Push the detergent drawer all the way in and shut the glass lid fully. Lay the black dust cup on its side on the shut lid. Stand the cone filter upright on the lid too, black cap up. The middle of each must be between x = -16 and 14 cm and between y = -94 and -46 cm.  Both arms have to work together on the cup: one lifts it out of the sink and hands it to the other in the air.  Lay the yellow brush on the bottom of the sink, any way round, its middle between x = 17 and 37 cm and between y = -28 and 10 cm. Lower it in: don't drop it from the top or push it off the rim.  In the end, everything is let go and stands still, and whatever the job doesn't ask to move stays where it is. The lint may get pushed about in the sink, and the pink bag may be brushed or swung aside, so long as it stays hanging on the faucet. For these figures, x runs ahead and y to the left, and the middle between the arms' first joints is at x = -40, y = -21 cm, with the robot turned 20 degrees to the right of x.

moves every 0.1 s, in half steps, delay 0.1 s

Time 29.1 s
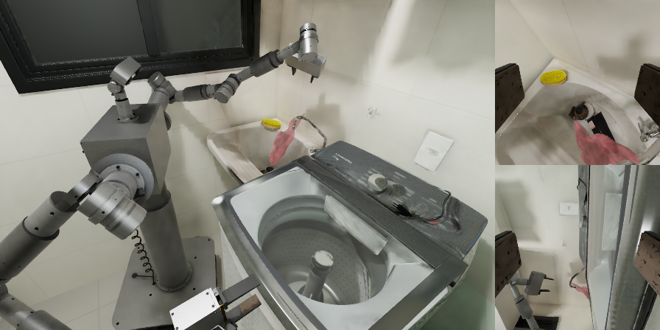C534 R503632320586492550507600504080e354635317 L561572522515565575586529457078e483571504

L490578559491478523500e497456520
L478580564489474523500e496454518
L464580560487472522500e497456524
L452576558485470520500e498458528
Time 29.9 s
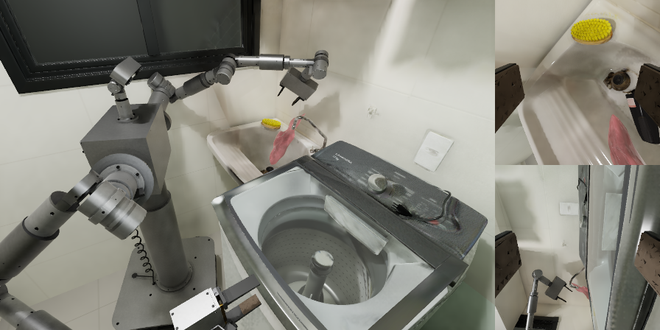C534 R503632320586492550507600504080e354635317 L544605546465575556585551484078e480553512

L453536522491478509500e496480514
L462526515493484507500e495484507
L477514509497492504500e496490503
L492506503e498494500
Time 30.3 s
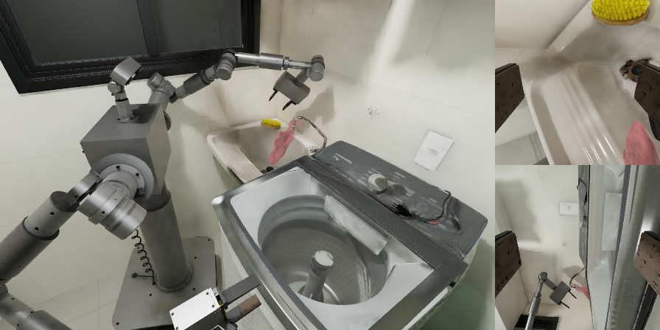C534 R503632320586492550507600504080e354635317 L536611549455575548583555492078e480550515

hold
hold
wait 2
L502504502e501500504
L505516507499498496500e501500506
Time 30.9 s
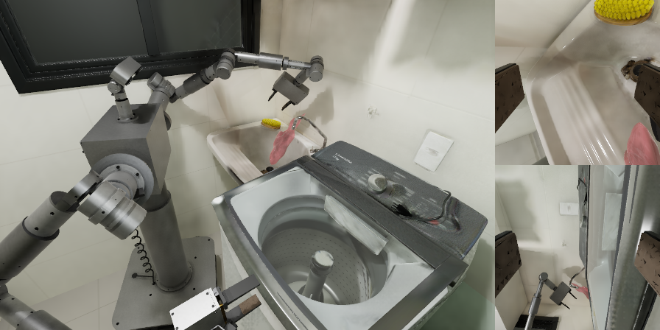C534 R503632320586492550507600504080e354635317 L536612549455576547583555492078e479549515

L509532511497494492500e501498508
L510546517497492490500e502498512
L513562524498490488500e504498517
L515574526496488485500e504496519
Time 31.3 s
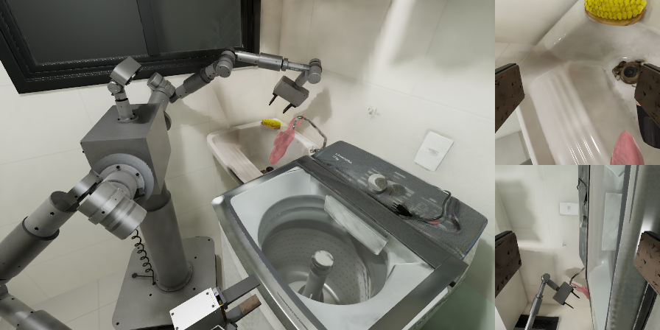C534 R503632320586492550507600504080e354635317 L539621553459580544588547497078e480548517

L513586526494486483500e503494523
L511596526495484479500e501490524
L509602523493482477500e501490524
L503606521491478477500e501492526
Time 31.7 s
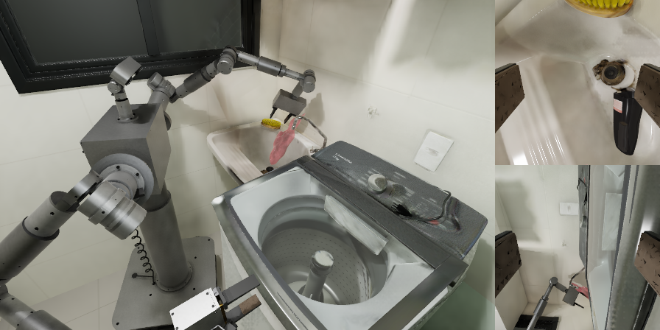C534 R503632320586492550507600504080e354635317 L541641559467587536594533506078e480547522

L500608516491476477500e502494531
L494610511491474477500e502492533
L489610507489472474500e500492532
L486602502489472476500e500492530
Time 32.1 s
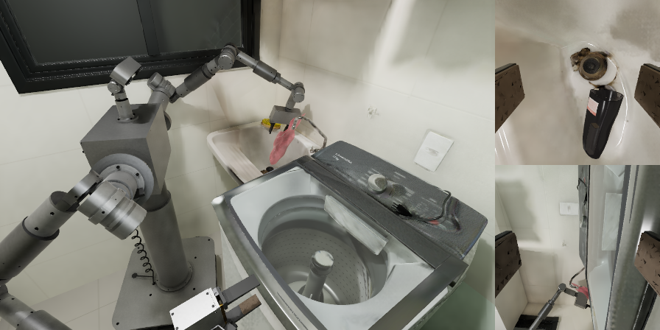C534 R503632320586492550507600504080e354635317 L541665561478595524596516523078e480545529

L480598495489470476500e500494532
L477590491489468476500e498492532
L471582488487468478500e498492532
L470574484486470480500e498494530
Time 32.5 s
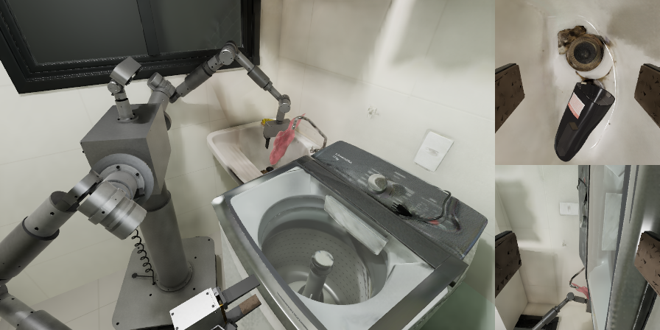C534 R503632320586492550507600504080e354635317 L536685560491599512590503544078e480544535

L468564482488470480500e498494528
L468554482488470482500e496494528
L468544482488474484500e497496526
L472536482490476487500e497496522
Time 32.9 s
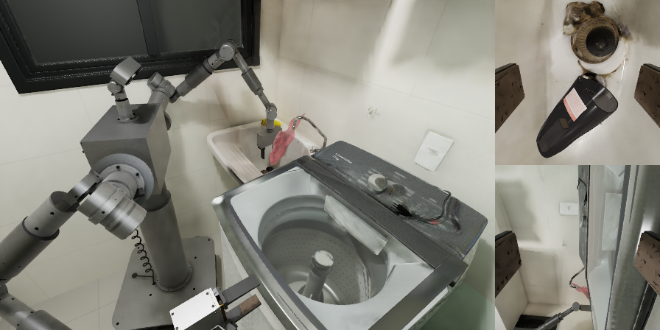C534 R503632320586492550507600504080e354635317 L529697556503600503578496563078e480543541

L474528484491478489500e497498520
L478522487491482489500e498498518
L479516489493486491500e498498514
L485510492495488495500e499498510
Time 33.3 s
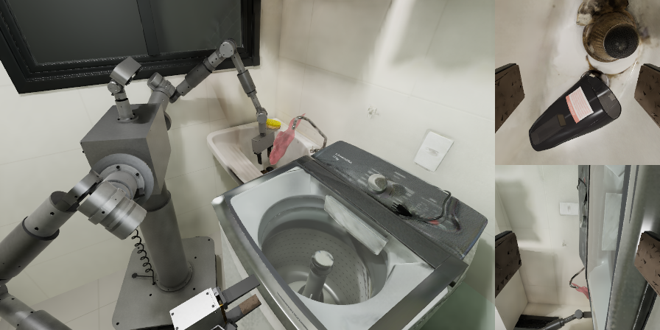C534 R503632320586492550507600504080e354635317 L524702553511599497568494574078e479543544

L493506495496494497500e499500506
Le500500502
hold
hold
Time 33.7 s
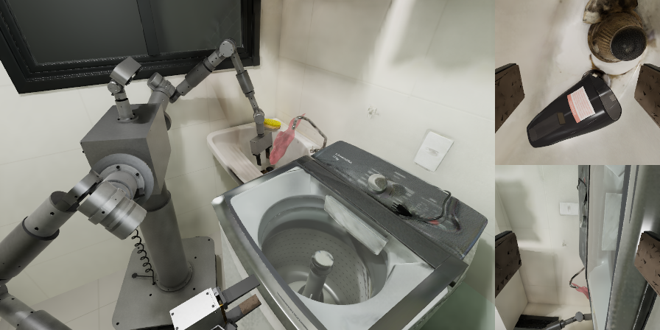C534 R503632320586492550507600504080e354635317 L524702552513599496565495576078e479543544

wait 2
L511502495504510499500e504504484
L543512481513536492500e512518455
L574522457520568486500e522536426
L590532431524586485500e522550410
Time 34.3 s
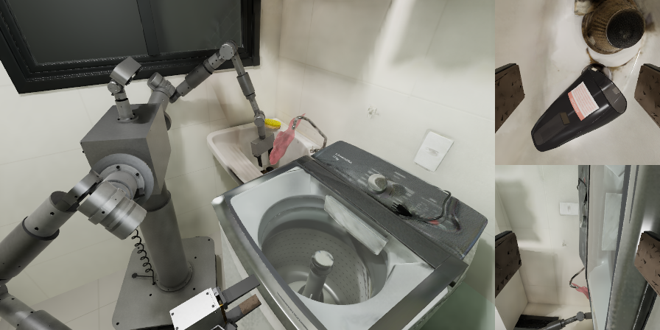C534 R503632320586492550507600504080e354635317 L532704548517599500583485554078e481547537

L582540412524588485500e518558408
L560540413520576488500e512552421
L532530438513548494500e507538448
L512512473504518497500e501516478
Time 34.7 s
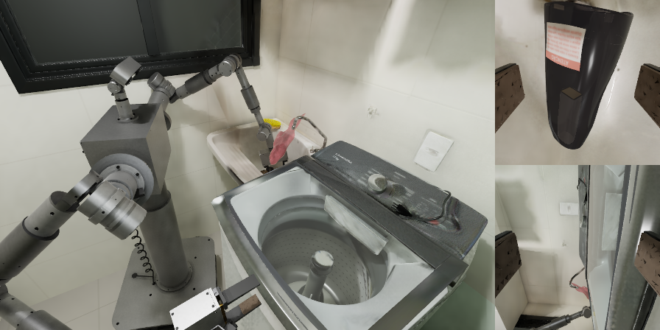C534 R503632320586492550507600504080e354635317 L546712531527596502596473502078e484555522

L501502494
hold
hold
hold
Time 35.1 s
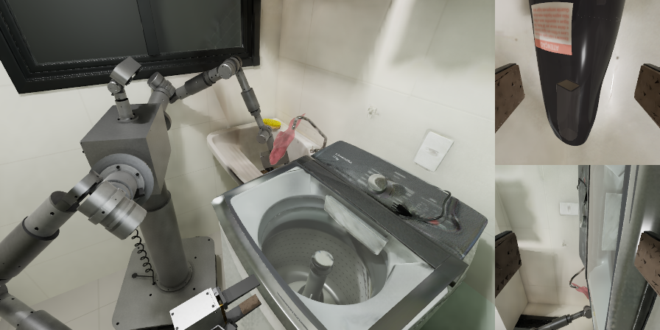C534 R503632320586492550507600504080e354635317 L546712530528596502596472501078e485560519

L510530503502500500500e509530493
L522584505504500497500e521586481
L516598504e519598476
L500556502e509554489
L498514502
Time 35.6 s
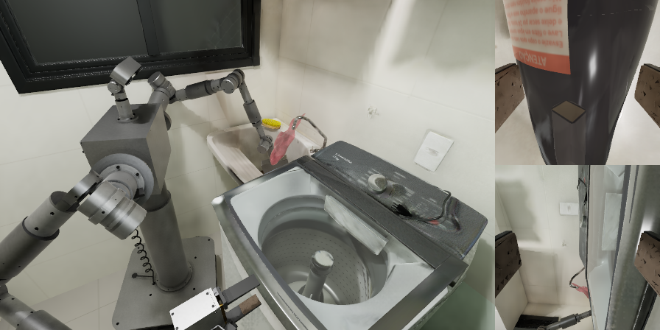C534 R503632320586492550507600504080e354635317 L548726531529596504596471500079e487570517

hold
hold
hold
L500500500500500500495
L500500500500500500495
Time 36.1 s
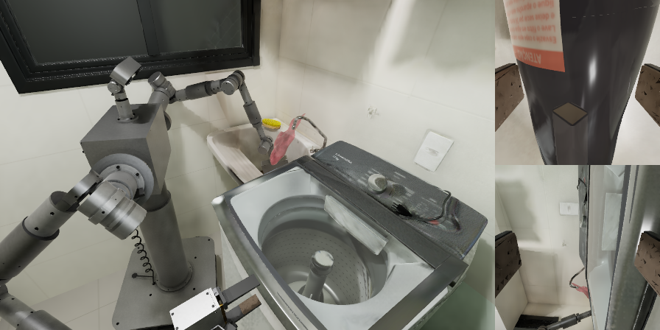C534 R503632320586492550507600504080e354635317 L549726531529596504596471500079e487571517

L500500500500500500495
L500500500500500500507
hold
hold
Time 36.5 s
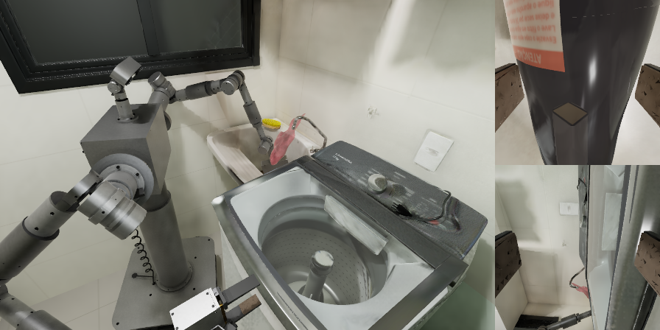C534 R503632320586492550507600504080e354635317 L549726531529596504596471500079e487571516

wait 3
L498502502500496500500e499502496
L491502505500486502500e497502490
L482502512499472504500e496502481
L476502517499462504500e493502475
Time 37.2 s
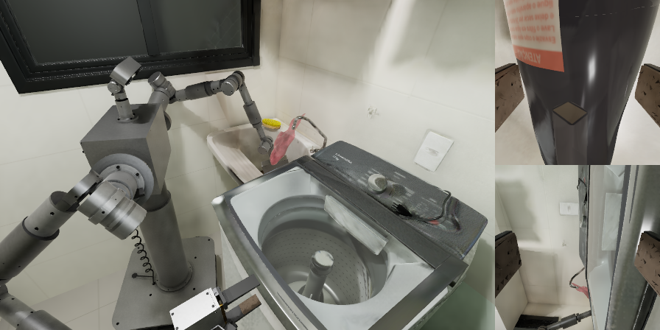C534 R503632320586492550507600504080e354635317 L548726531528596506595472511078e487571514

L471502520499458504500e492502471
L469500522499454504500e492502471
L471498522502452502507e492502471
L473498521502460500500e491504473
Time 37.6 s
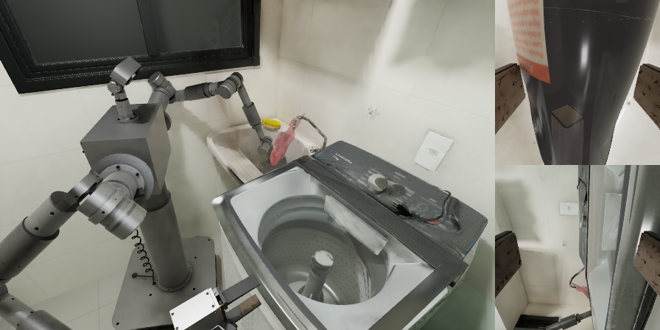C534 R503632320586492550507600504080e354635317 L543726537522596514586474544076e485572509

L480498516502470500500e493502479
L489498511502480500500e496502487
L495500505500494500500e499500496
hold
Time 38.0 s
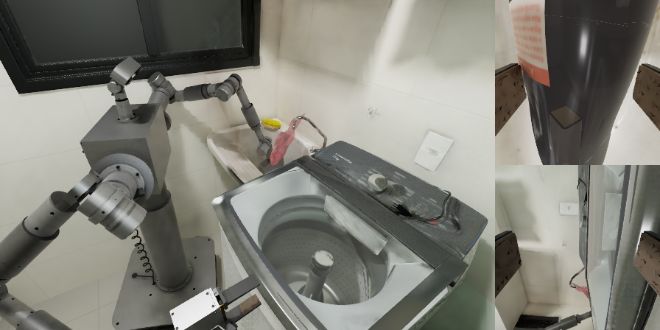C534 R503632320586492550507600504080e354635317 L540725539520596518579473555075e484572506

L498500500500500500507
hold
hold
L500500500500500500514
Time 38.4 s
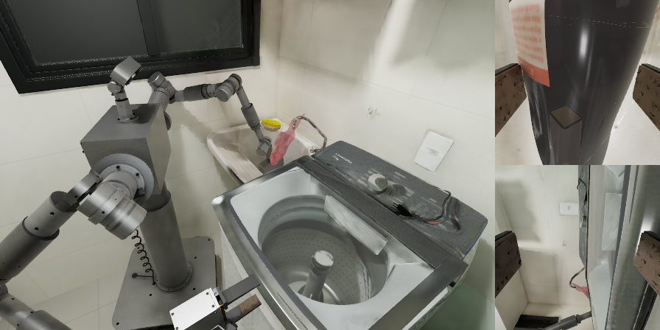C534 R503632320586492550507600504080e354635317 L540725539520596518579473555075e484572506

hold
hold
hold
hold
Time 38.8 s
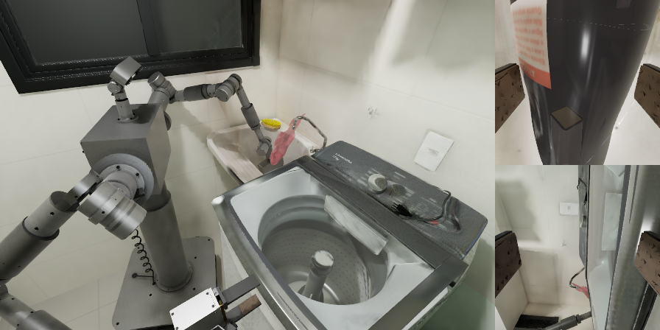C534 R503632320586492550507600504080e354635317 L540725539520596518579473555078e484571506

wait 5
L514484472491502493500e501478510
L540448410473510478500e498436532
L544434393467512473500e495426536
L526460443484506486500e495460520
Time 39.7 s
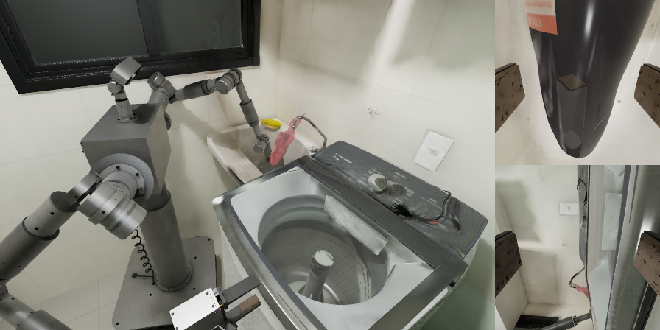C534 R503632320586492550507600504080e354635317 L545718526532595503578472556078e484565509

L508488487
hold
hold
hold
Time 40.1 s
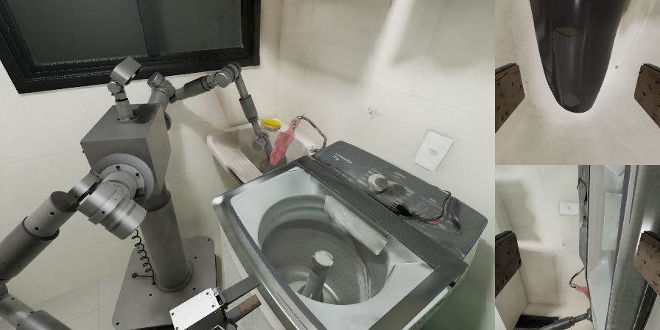C534 R503632320586492550507600504080e354635317 L546716523533594501578472555078e484565511

L513530496498502498500e509530505
L534584486495502495500e523588511
L530600486496502497500e522600513
L509558495e511556508
L498516502
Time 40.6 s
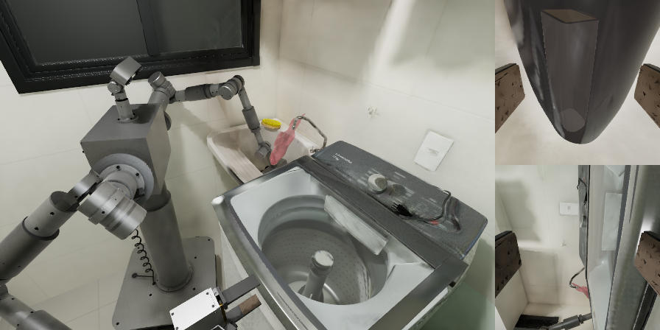C534 R503632320586492550507600504080e354635317 L552730522535593499578471555079e487575512

hold
hold
hold
L500500500500500500460
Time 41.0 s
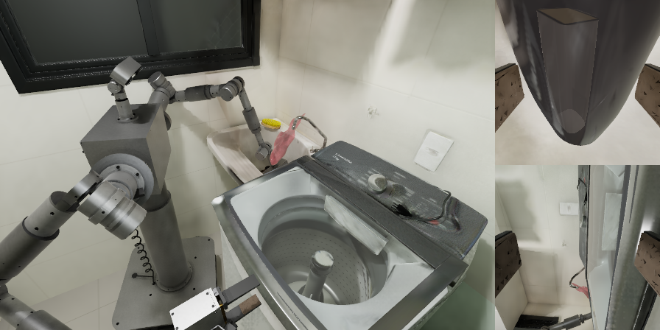C534 R503632320586492550507600504080e354635317 L552730522536593499578471555079e487576512

L500500500500500500460
L500500500500500500460
hold
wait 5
L497486506e501484510
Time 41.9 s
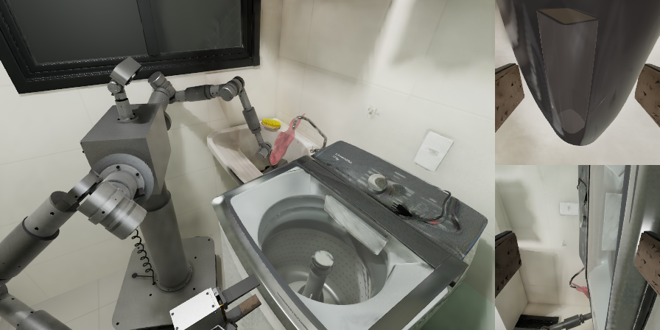C534 R503632320586492550507600504080e354635317 L552730522536593499578471555078e487574513

L491450521498498498490e497448522
L480414532495496495490e491410535
L476392529493494495490e482390542
L471402520493494495490e477400535
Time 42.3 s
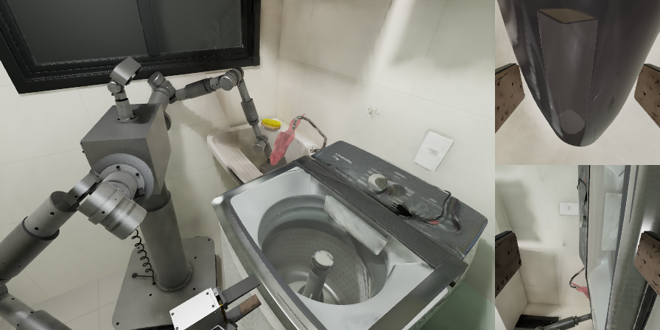C534 R503632320586492550507600504080e354635317 L546716528536593497577472558078e485563517

L479434507494498497490e481434522
L494470501e491472509
L500492500
hold
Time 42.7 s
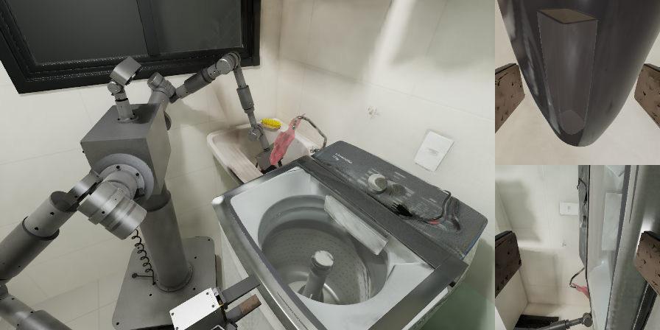C534 R503632320586492550507600504080e354635317 L542709529536593496576473560078e483552521

hold
hold
L502498502e499500494
L500498512502498500490e498498500
L499496526506500503490e499494510
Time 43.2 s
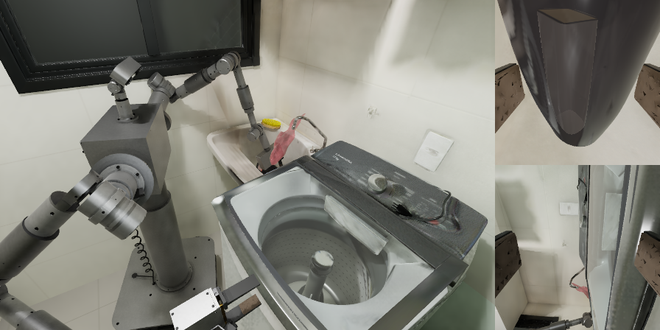C534 R503632320586492550507600504080e354635317 L542708530537593496576472558078e483552522

L497492538505496505490e500492518
L494490546505496507490e499488524
L489490551503496508490e500488532
L485488554503496508490e497486536
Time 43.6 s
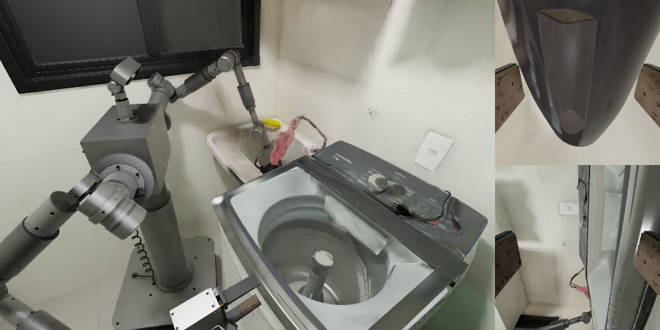C534 R503632320586492550507600504080e354635317 L540707539532595500577475559078e483550526

L481486552501496510490e497484536
L476488547498498514490e495486540
L473486539494496515490e495486542
L474484531490498513490e492484545
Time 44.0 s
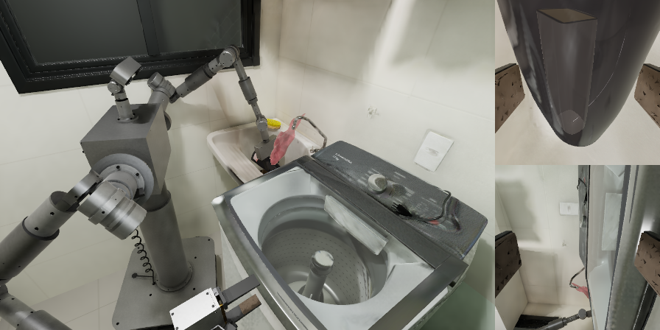C534 R503632320586492550507600504080e354635317 L535704548522598499578483560078e482547535

L475482521487502510490e492486547
L478478511481502510490e490486549
L484474502479502507490e490486549
L491472495477504503490e488488547
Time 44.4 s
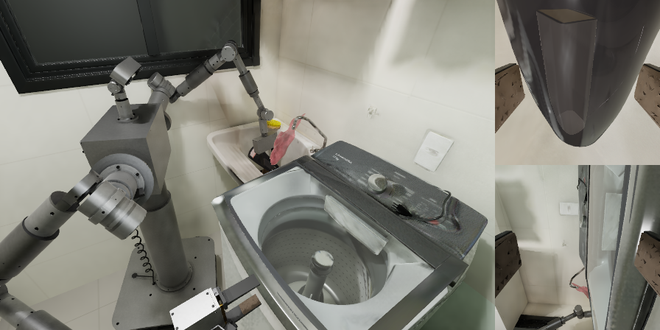C534 R503632320586492550507600504080e354635317 L530700549515598485581497559078e480544545

L497468490476504499490e488490545
L506464489474504495490e486490545
L510464487475504493490e487492541
L511462489477504491490e487494537
